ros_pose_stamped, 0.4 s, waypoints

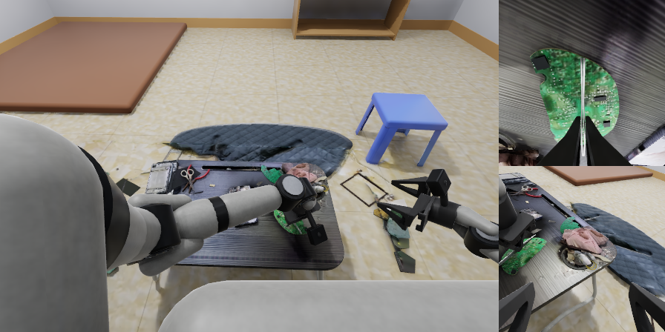R 442 -291 165, 67 69 -28, 74 -66 15, 79. L 467 -63 27, 22 12 -97, -43 90 1, 4. Base. Camera 61 59 656, 70 0 -71, 0 -100 0
right_pose: {position: {x: 0.4418, y: -0.2912, z: 0.1645}, orientation: {x: -0.711, y: -0.366, z: -0.570, w: 0.189}}
right_gripper: {position: 0.0791}
left_pose: {position: {x: 0.4671, y: -0.0632, z: 0.0274}, orientation: {x: -0.217, y: 0.968, z: 0.033, w: 0.122}}
left_gripper: {position: 0.0040}
base: {forward: 0.0000, left: 0.0000, turn_left: 0.000}

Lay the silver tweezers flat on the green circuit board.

right_pose: {position: {x: 0.4420, y: -0.2912, z: 0.1648}, orientation: {x: -0.709, y: -0.368, z: -0.570, w: 0.192}}
right_gripper: {position: 0.0803}
left_pose: {position: {x: 0.4696, y: -0.0629, z: 0.0258}, orientation: {x: -0.217, y: 0.968, z: 0.033, w: 0.122}}
left_gripper: {position: 0.0000}
base: {forward: 0.0000, left: 0.0000, turn_left: 0.001}
